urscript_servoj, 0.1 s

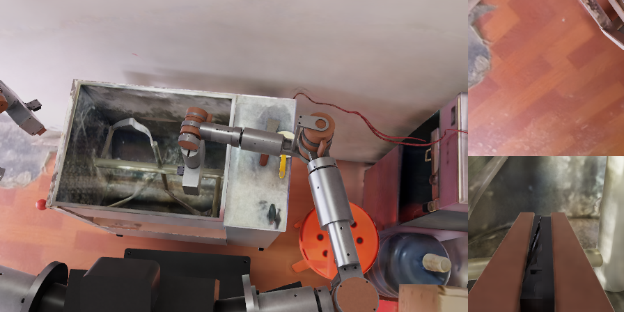R joints -10 90 3 -69 85 88 -7, 345 -41 -68, -10 0 -100, 99 -3 -10, 0. L joints -127 -58 110 -115 -55 130 -10, 464 456 30, 0 0 -100, -68 -73 0, 72. Camera 34 -179 1265, 28 2 -96, 7 -100 0
servoj([-0.1770, 1.5735, 0.0504, -1.2066, 1.4868, 1.5356, -0.1201]) # right
rq_move(255) # right
servoj([-2.2125, -1.0091, 1.9156, -1.9994, -0.9575, 2.2653, -0.1741]) # left
rq_move(0) # left

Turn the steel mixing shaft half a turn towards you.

servoj([-0.1220, 1.5980, 0.0904, -1.1441, 1.4546, 1.4996, -0.1557]) # right
